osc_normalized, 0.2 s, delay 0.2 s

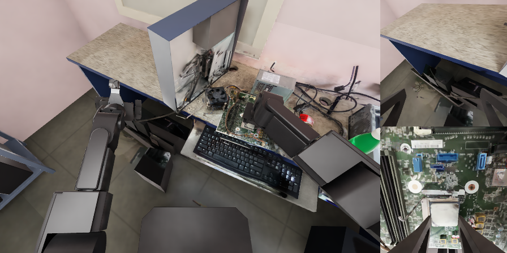R 566 -216 26, 13 0 -99, -38 -92 -5, 37. L 614 277 107, 86 10 -50, 2 -99 -16, 100. Base. Camera 217 25 609, 50 0 -87, 0 -100 0

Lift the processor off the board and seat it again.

[0.003, 0.002, 0.000, 0.001, -0.005, 0.002, 0.39, 0.000, 0.000, 0.000, 0.000, 0.000, 0.000, -0.98, 0.000, 0.000, 0.000]
